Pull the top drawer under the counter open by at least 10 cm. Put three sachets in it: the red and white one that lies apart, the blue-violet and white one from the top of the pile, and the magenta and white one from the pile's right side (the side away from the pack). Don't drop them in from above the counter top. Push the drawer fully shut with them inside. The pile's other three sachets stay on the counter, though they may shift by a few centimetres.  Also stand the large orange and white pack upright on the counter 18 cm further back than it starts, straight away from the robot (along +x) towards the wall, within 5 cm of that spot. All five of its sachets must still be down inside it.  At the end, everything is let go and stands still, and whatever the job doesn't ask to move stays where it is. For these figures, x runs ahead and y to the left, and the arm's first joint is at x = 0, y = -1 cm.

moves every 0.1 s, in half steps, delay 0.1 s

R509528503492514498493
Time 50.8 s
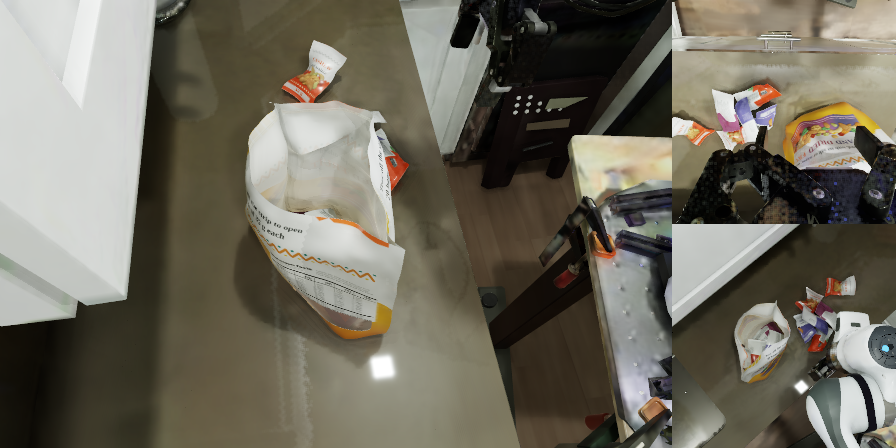C563 R537595341487599491514493401088e653499302

R519554506486530497493
R526578509481544496487
R528592512476550497493
R528594512475552495487
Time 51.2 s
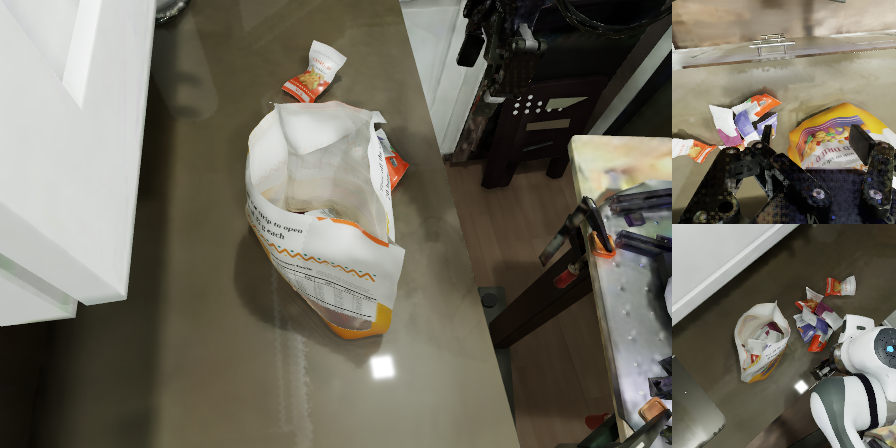C563 R540602342487598487502487401077e652499303

R528592512473554496493
R528590512475554495487
R526590514475554495493
R526590514475554495487
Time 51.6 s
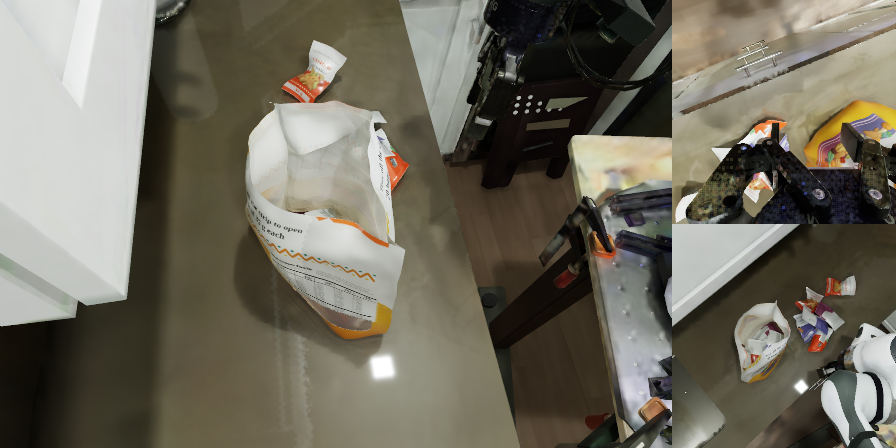C563 R545616343485596478476475406062e647498305

R526592514475556495493
R527592515477556494487
R527592515477554494493
R527592515477554494487
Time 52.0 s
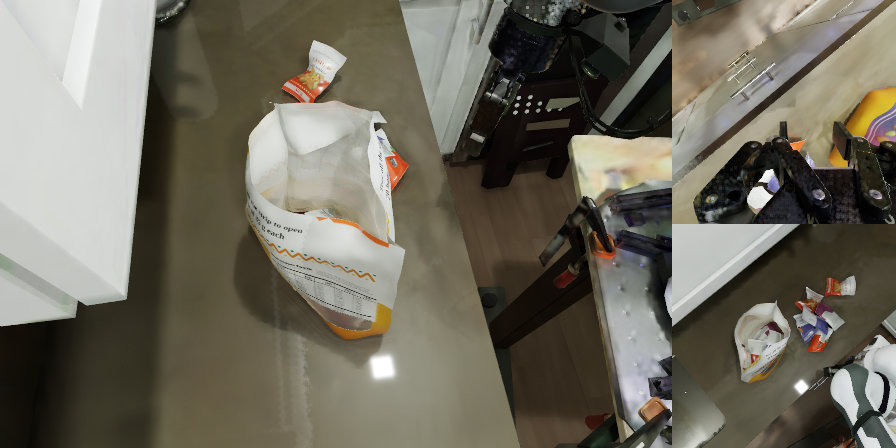C563 R550629345480593470452464420048e639498307

R525592515477552494493
R523596516477550494481
R524600517479548495487
R516576516487534495489
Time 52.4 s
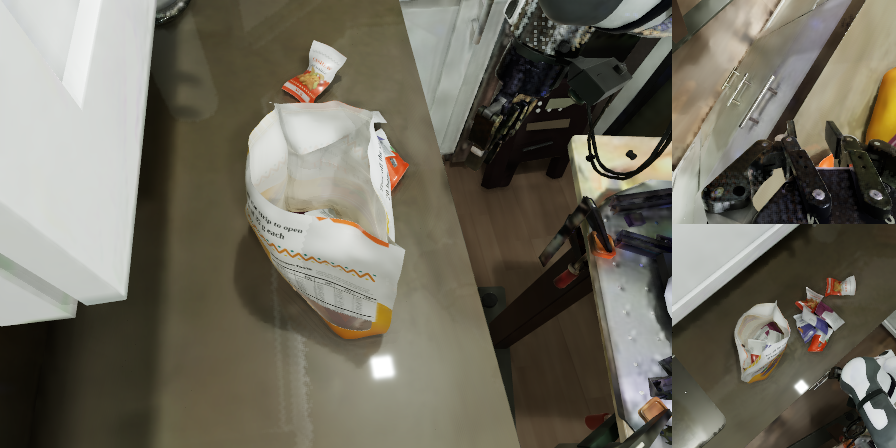C563 R554642346474590464431456442031e628499309

R512578518488530496500
R506580520488532496500
R501572519487528499500
R501582519486526497500
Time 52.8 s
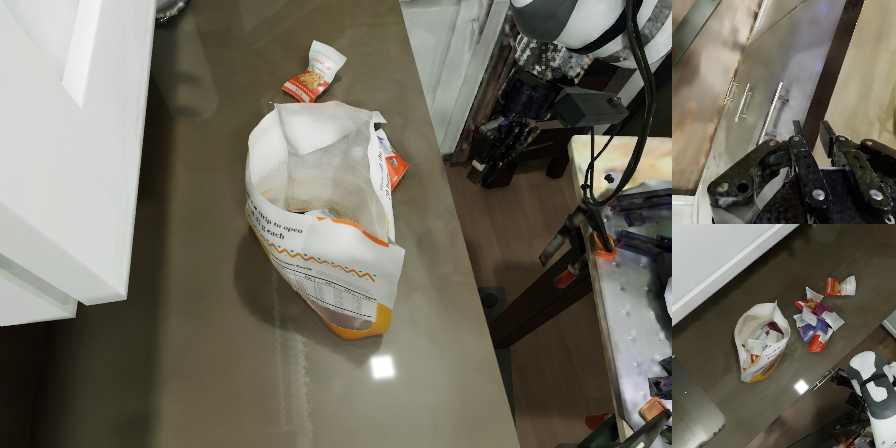C563 R557653346469588463421455459024e615502311

R498590518486526497500
R492594517486528500500
R493580515488520501500
R490574514490516500500
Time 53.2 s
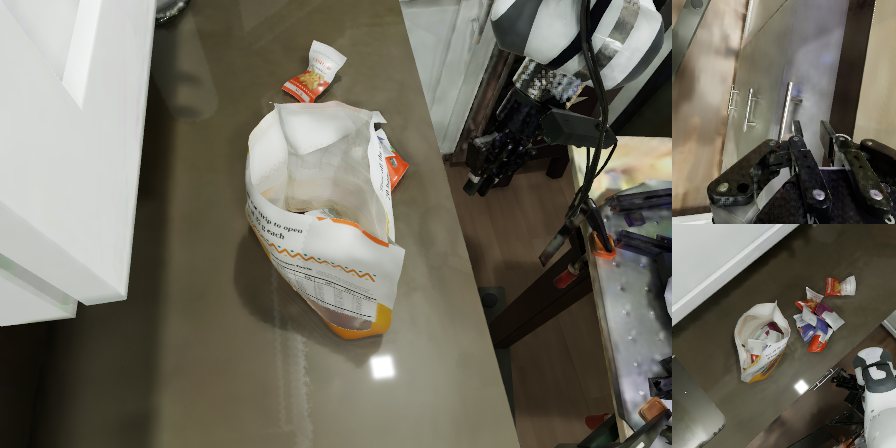C563 R559665347466586462415454474024e602508313

R487564513493512500500
R482556512494512502500
R482548510495510503500
R485540510496510505500
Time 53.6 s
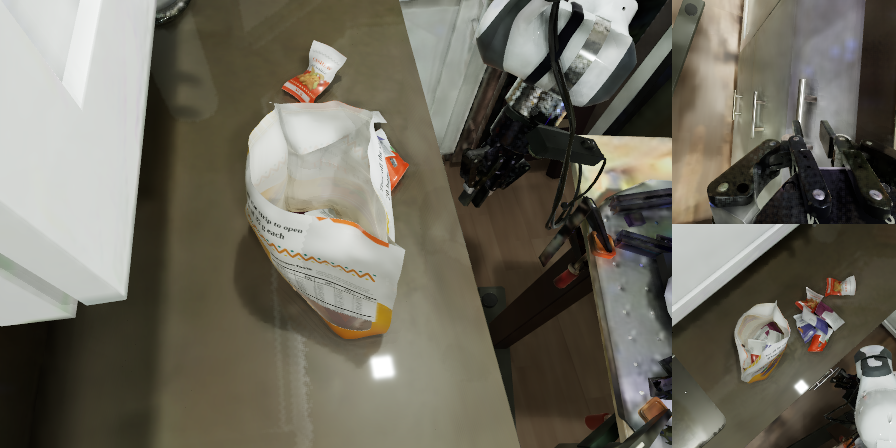C563 R559674348465585461412456482024e592515316

R487534509496508505500
R487528509496506505500
R487524509496506505500
R484522509497506507500
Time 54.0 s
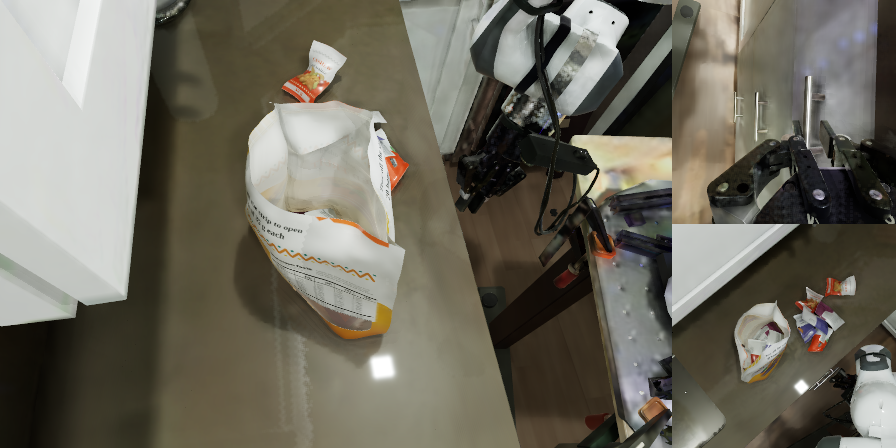C563 R559679348464585461411456486024e588519318

R486522507497506507500
R487518506497504507500
R488514508499502506500
R488508508499502506500
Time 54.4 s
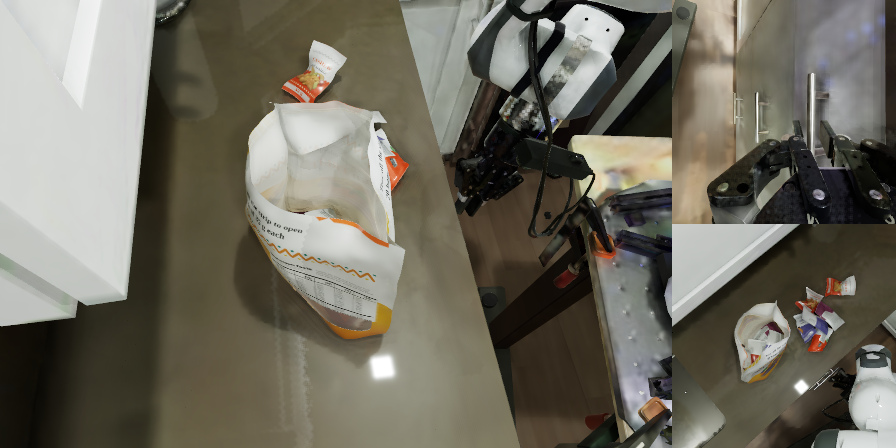C563 R559681348463584461411456489024e586521319

R486504507499502506500
R487502506500502507500
R487500506500502507500
R491500504
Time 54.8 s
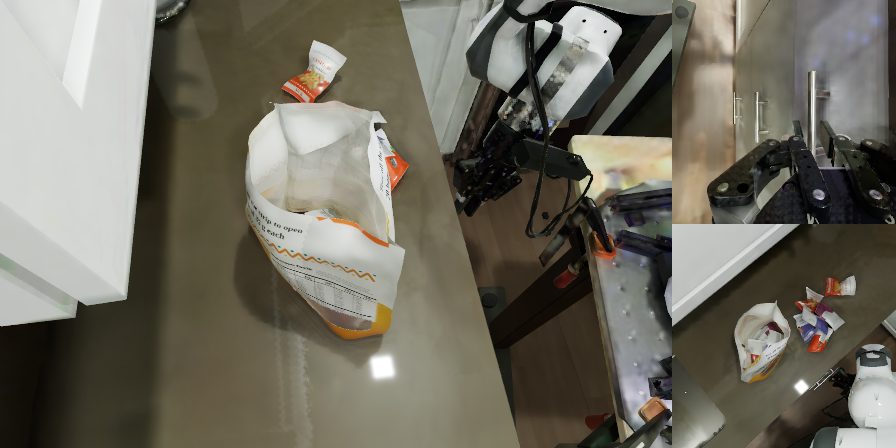C563 R558682348462584461411455489024e585522320

R495500503
hold
hold
hold
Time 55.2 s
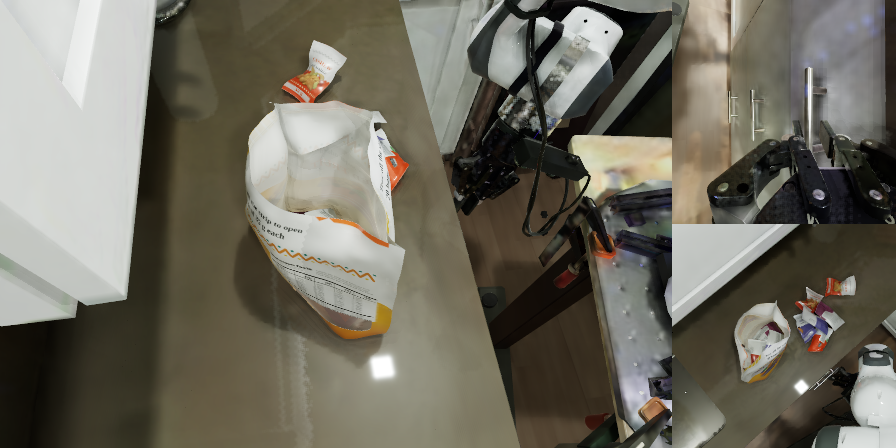C563 R557682349460583461412453490024e585523321

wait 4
R492518491
R481536484
R475552478
R473560478
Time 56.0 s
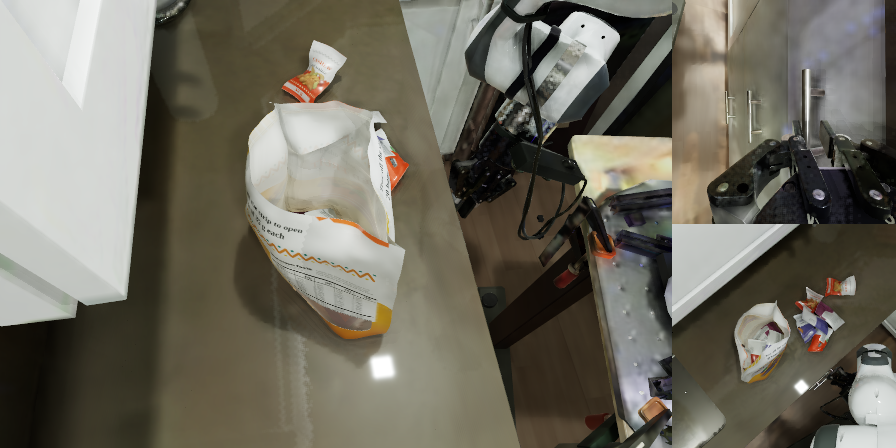C563 R555683348459583461413452490024e584524321

R488550486501498497479
R501534497501498497479
R529518507501500497479e494512509
R551510514502500496488
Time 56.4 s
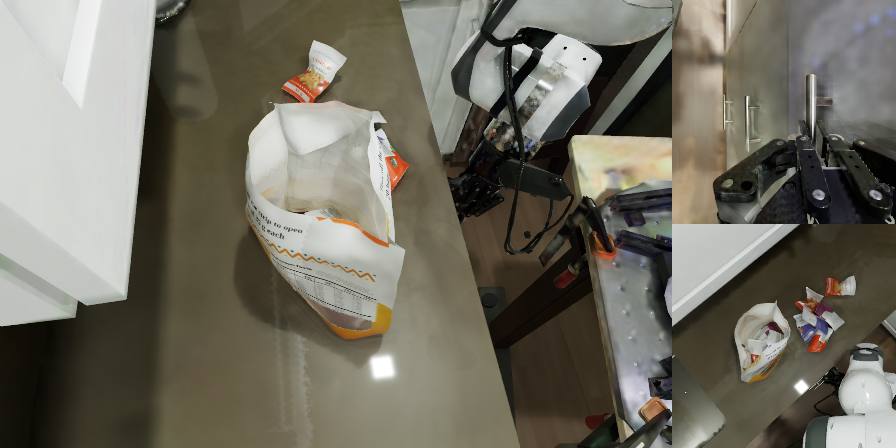C563 R553689344459582460413452490012e580529321

R579510516502500496490
R608510520502500496490
R623510520504500495490
R637510523503500493490
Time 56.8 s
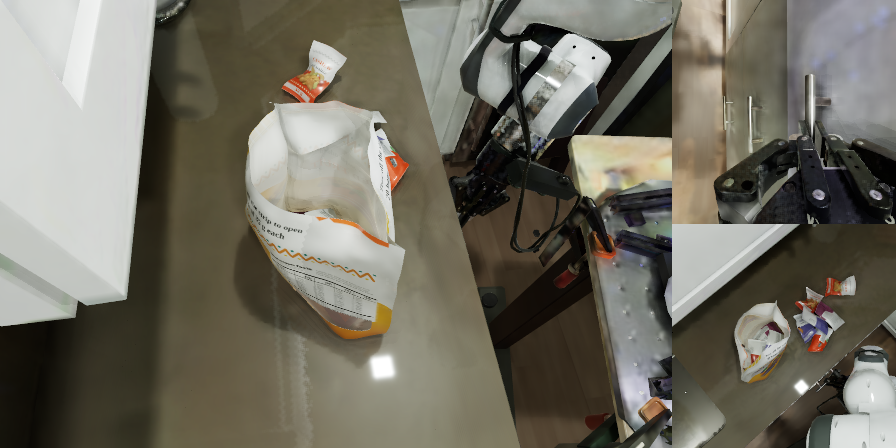C563 R557689345458581460414450490011e580529323

R644510522504500492490
R628510521503498491490
R610510519503498491490
R592510517502498489490
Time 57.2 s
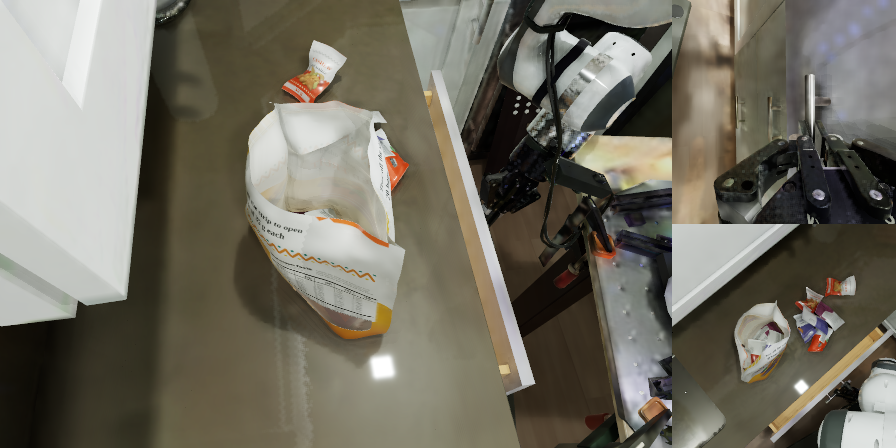C563 R571689347456581460414449491011e583528327

R572506516502498489514
R559504515502496489512
R554486521503496491512
R549468522502494492500
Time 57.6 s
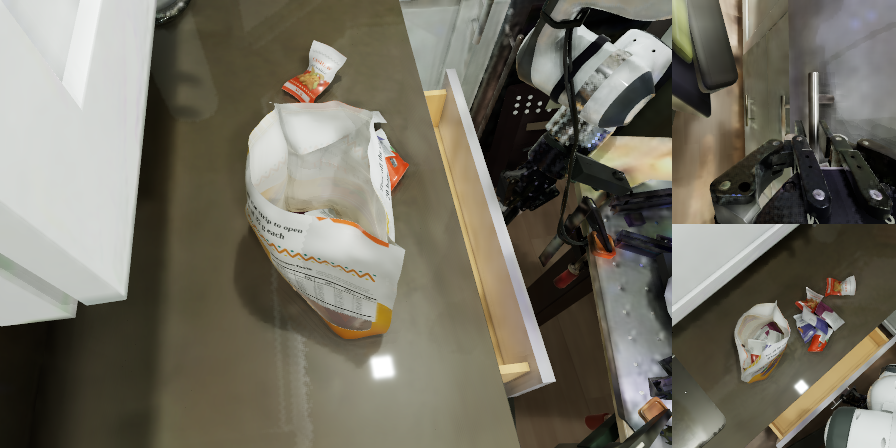C563 R578689348457582461414451491021e584528329

R542440522505486494500
R533414523508478494500
R517382518512466497500
R496358505516458499500
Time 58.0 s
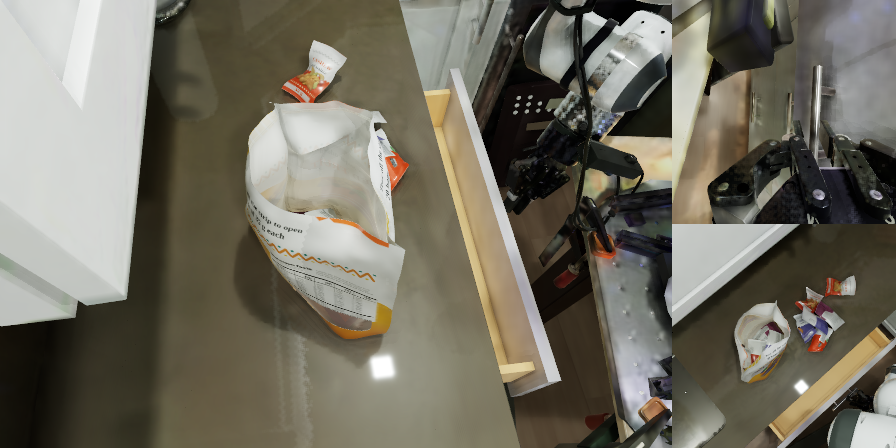C563 R583685353462583460414452482023e587524328

R469364497517454500500
R448380492518452502500
R433416490518452502500
R427446497518450502500
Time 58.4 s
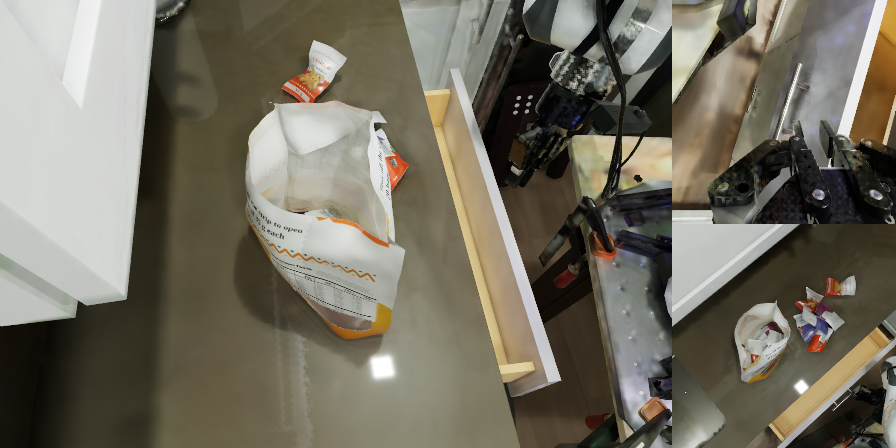C563 R578669356471586459422454457023e598512320

R425472503519450499500
R421488513520448498500
R431512520522446497500
R444532524522444497500
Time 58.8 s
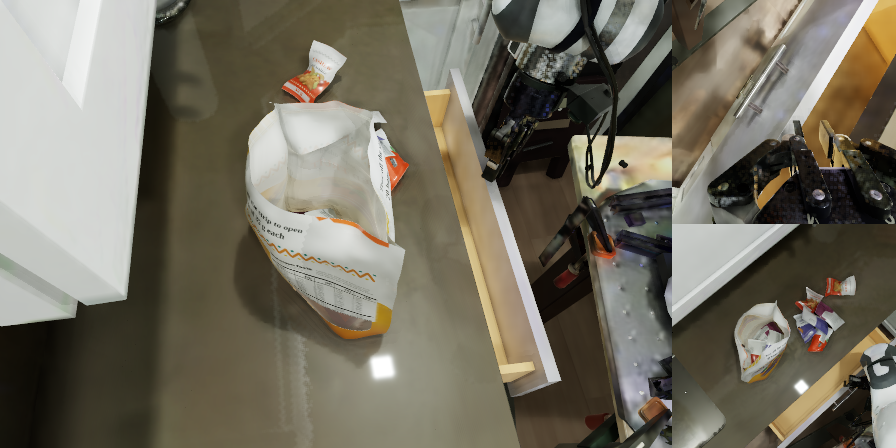C563 R565663355478589460437456436023e600510315

R473560528522442497500
R495580532523442494500
R524572535523444494500
R538556534521446495500e465530512
